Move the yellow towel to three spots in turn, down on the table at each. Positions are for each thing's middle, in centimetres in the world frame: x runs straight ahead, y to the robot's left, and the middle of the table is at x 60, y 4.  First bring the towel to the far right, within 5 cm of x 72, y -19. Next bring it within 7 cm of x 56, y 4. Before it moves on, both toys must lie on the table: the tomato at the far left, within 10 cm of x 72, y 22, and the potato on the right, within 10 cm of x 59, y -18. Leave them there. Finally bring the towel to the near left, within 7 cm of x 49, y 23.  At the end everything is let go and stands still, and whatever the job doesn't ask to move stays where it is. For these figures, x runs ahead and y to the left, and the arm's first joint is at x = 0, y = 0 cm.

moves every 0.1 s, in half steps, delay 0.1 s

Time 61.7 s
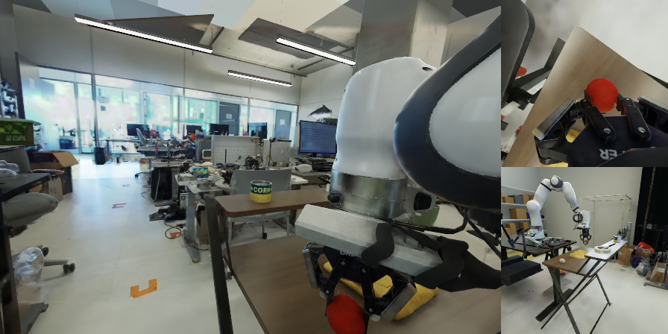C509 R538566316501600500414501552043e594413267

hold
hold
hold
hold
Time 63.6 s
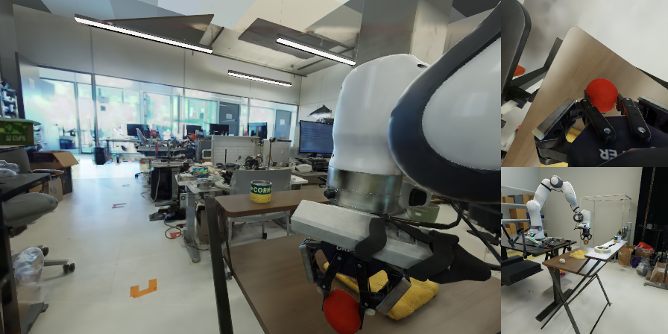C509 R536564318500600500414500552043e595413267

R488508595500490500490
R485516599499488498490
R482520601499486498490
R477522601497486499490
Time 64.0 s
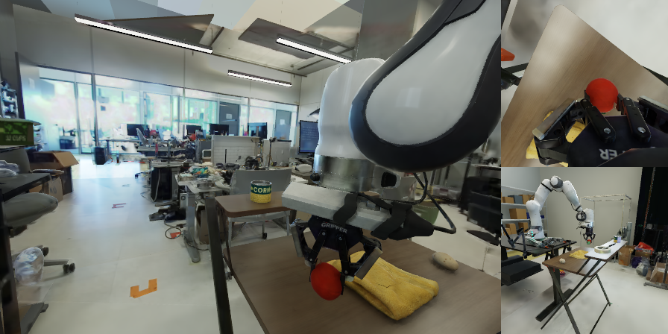C509 R535562331500600501413500549043e595415272

R477524605497486499490
R476524606497486499490
R475526605498486501490
R474532603498486501490
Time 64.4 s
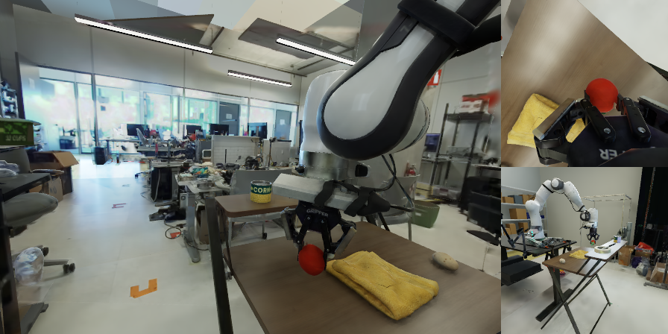C509 R533561345501600501411500545043e594421278

R473540601498486501490
R473546597498486501490
R476544570498488501490
R478554553496490502490
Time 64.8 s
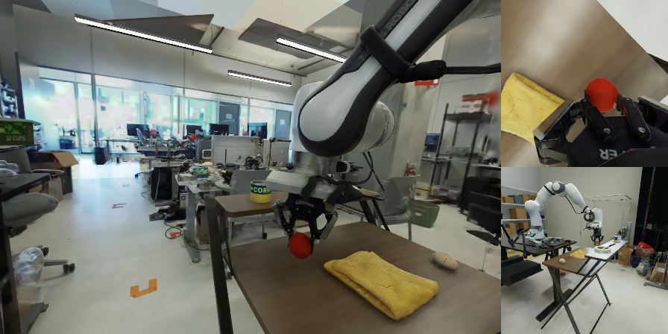C509 R531563359501600502409501541043e593429284

R480560538496492502490
R481560533496492502490
R485558531496494502490
R487552527496494502490
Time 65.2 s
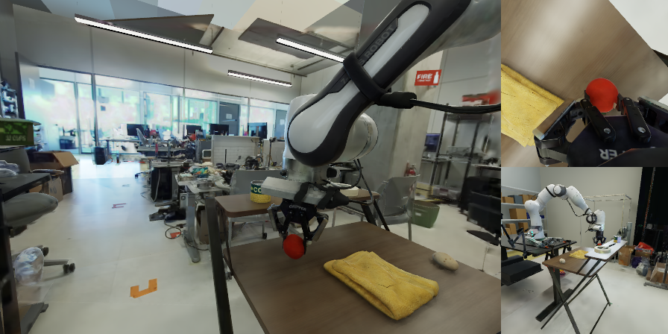C509 R529568364502600502408501539043e592436287

R490548519496494502490
R491544514497494504490
R493544508497496504490
R494542506497496504490
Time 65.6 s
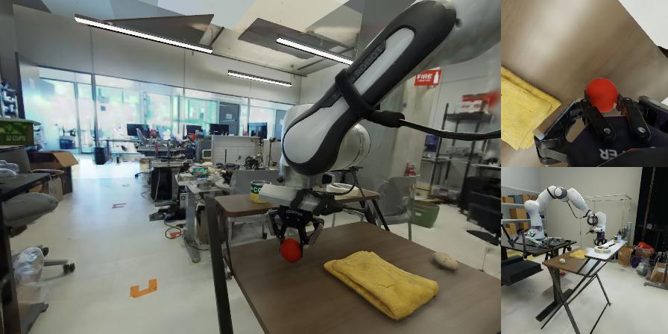C509 R528572367502600502408501538043e591441289

R494542506497496504490
R494538506497496504490
R494532506497496504490
R494528506497496504490
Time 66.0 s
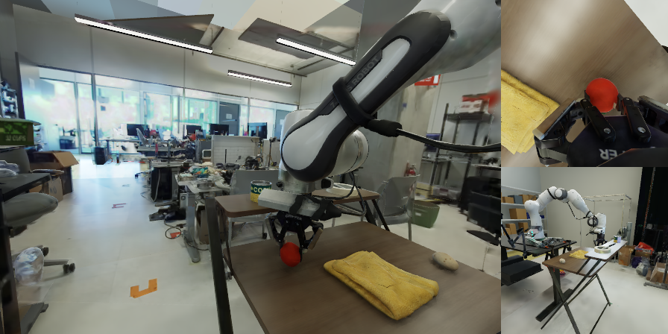C509 R528574367502600501408502538043e591443290

R494524506497496504490
R496522505497496504490
R497522504497496504490
R499520503
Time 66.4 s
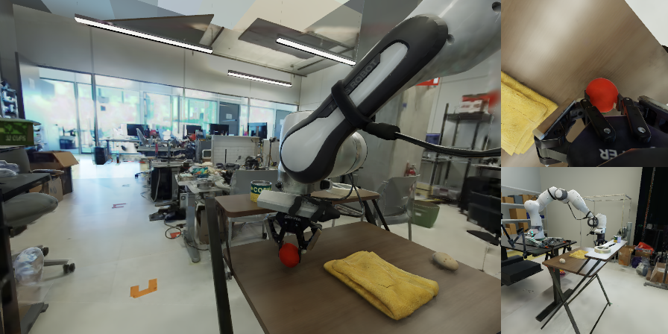C509 R528575367502600501407501538043e591445290

R499516503
R496508502
R494502501
R496498500
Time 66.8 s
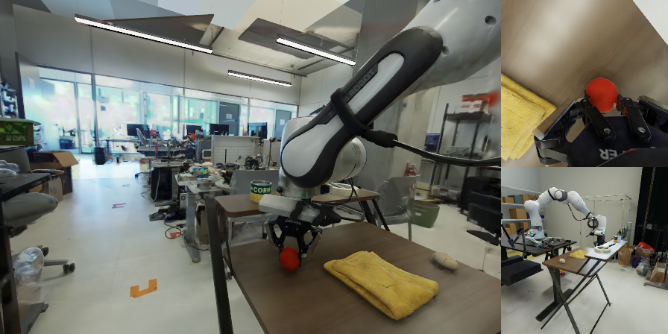C509 R528578368501600500407501536043e591447291

R497496499
hold
hold
R502498499500500500540
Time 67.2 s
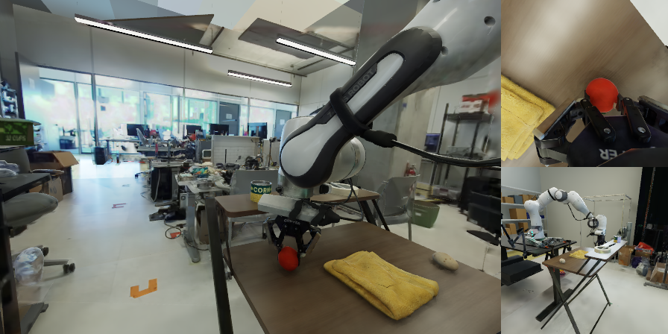C509 R527578368501600500407501536043e591447292

R501498497500500500540
R501498497500500500540
R501498497500500500539
R501500497500500500530
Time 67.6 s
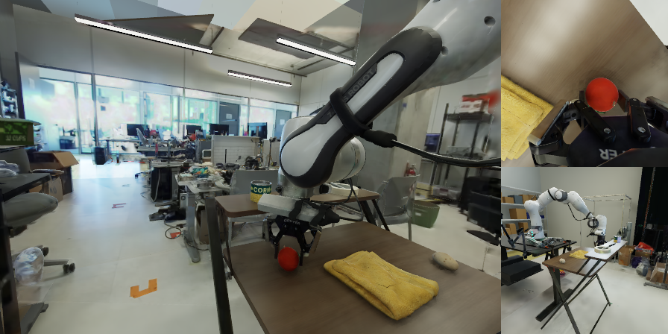C509 R527577368501600500407500536063e591447292

R501500497500500500522
R501500497500500500513
hold
hold
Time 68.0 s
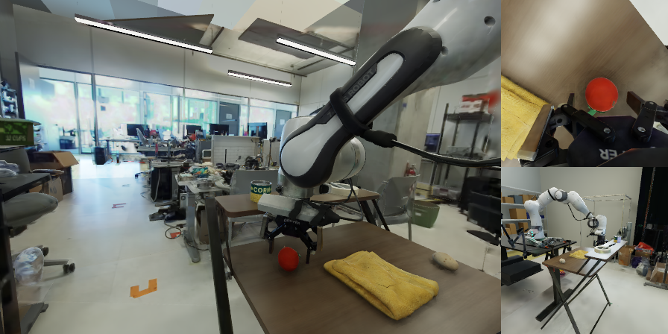C509 R527577368501600500407500536089e591446291

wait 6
R503472501
R503446501
R521410498
R541384492
R572400486
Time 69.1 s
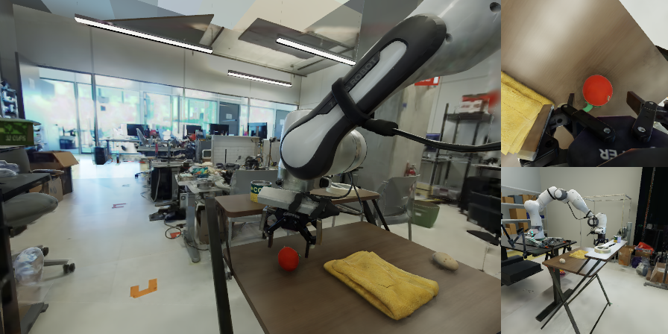C509 R527572369499600502407499536089e592443291

R597424477495498496500
R606452473495496496500
R610474472496496497500
R610486477
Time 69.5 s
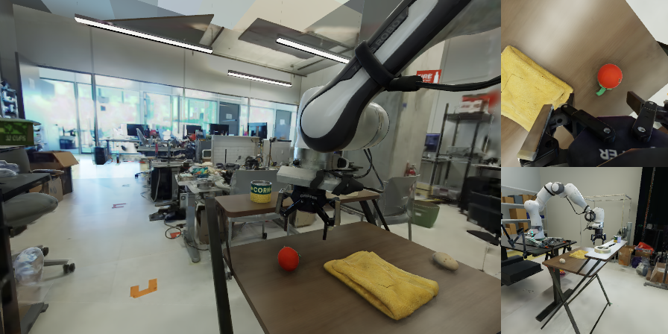C509 R538561368500600501406500535089e597430288

R604490478
R603488481498496501500
R601486482
R598484484
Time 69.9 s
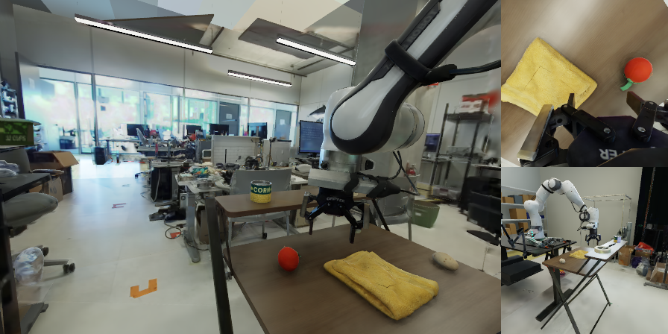C509 R553562366501600501406501534089e602423288

R593482484
R585482486499496503500
R573482488
R559484491
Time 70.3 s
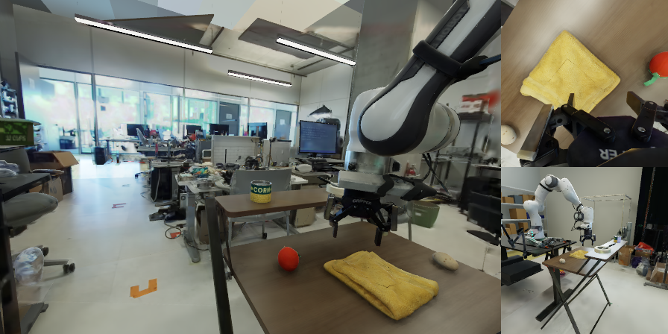C509 R567561364501600500405501533089e608418287

R540484494
R529486496
R524486498
R521486500
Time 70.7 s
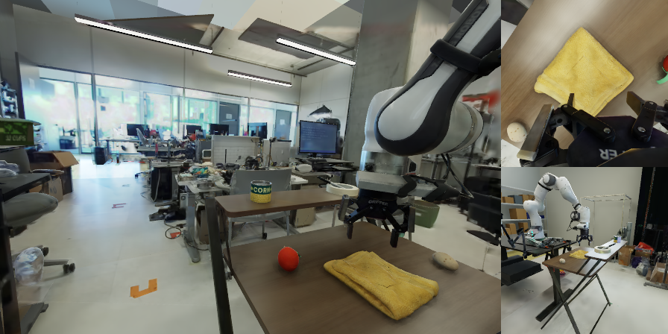C509 R574561362501600500405501532089e611415287

R520486503
R521486505
R519488506501498502500
R519488506
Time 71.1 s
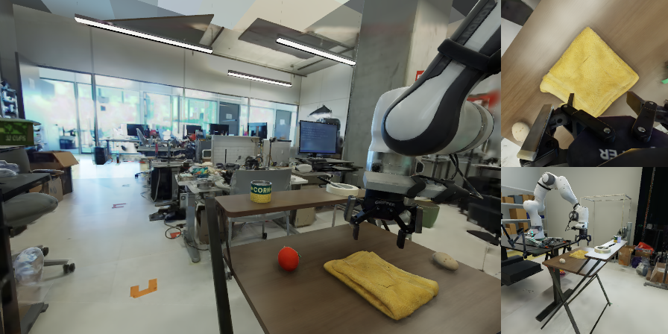C509 R577561361501600500405501532089e613414287

R514488506
R508488507
R502486508
R500486509
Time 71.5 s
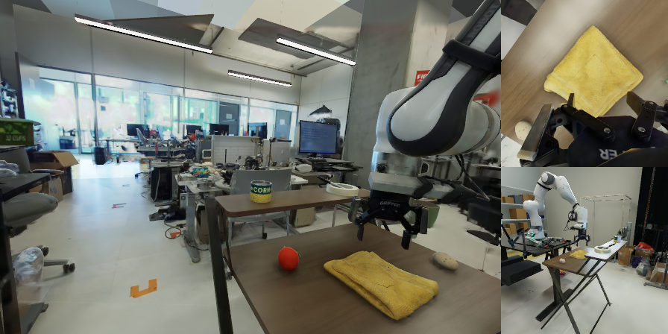C509 R579561361501600500405501531089e614413287

R499486510
R499490507
R500494504
hold
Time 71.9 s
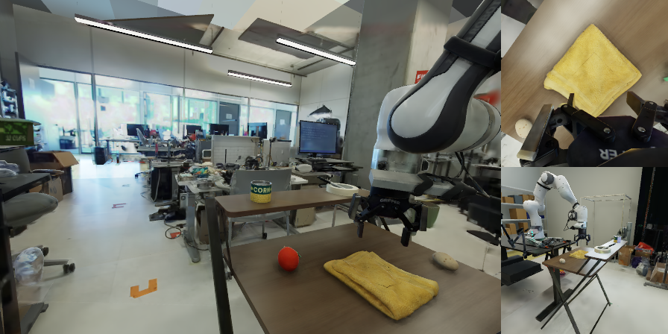C509 R580560362500600500405500531089e614413286

hold
R496502497
hold
hold
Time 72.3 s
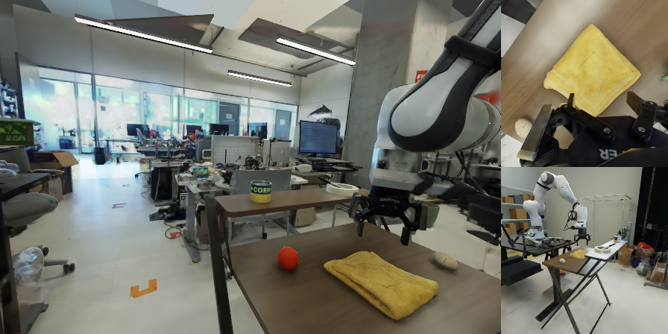C509 R579559362500600500405500531089e615412287

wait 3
R501520502
R499540503
R497570504
R497594506
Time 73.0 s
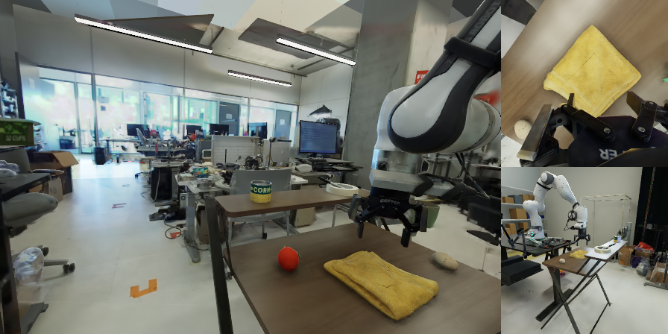C509 R580561361500600499405500531089e614413287

R493598513
R492592518
R489576522
R488562525
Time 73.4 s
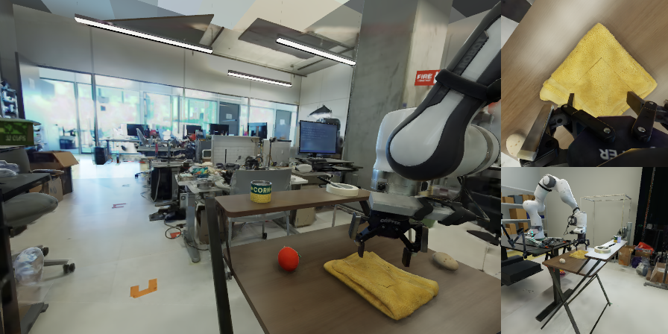C509 R580572359501600499405501531089e612419292

R487550523
R487544523
R488536520
R490528519
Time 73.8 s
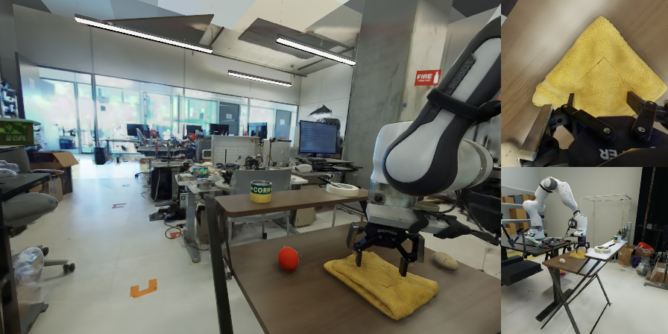C509 R580578360501600499405502531089e611424294

R490518519503500501482
R492512518503500501482
R491506516503500501467
R493504513503500501477
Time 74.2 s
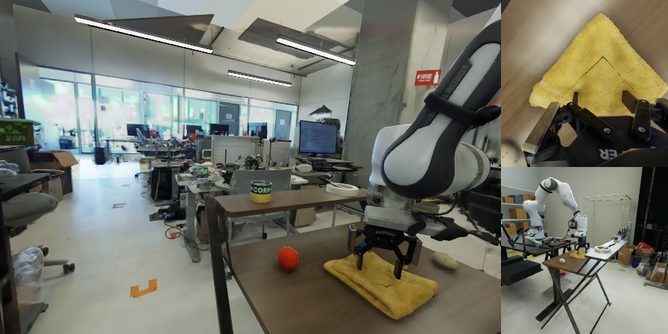C509 R580578361501600499405501531072e610424295

R496508509503500501467
R502520499499500498476
R506532490496500497467
R507534487496500497477
